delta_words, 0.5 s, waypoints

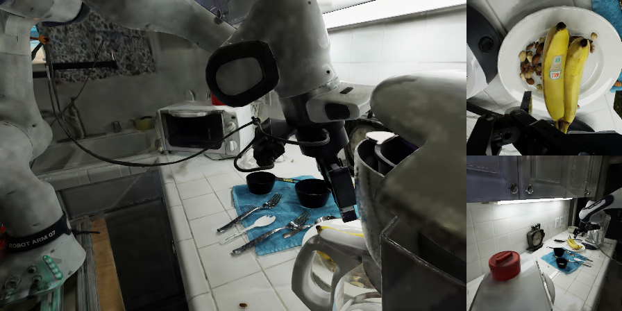R 170 257 377, 30 95 -3, 9 0 100, 83. Camera 388, -3 37 93, 100 8 0

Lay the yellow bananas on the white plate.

done
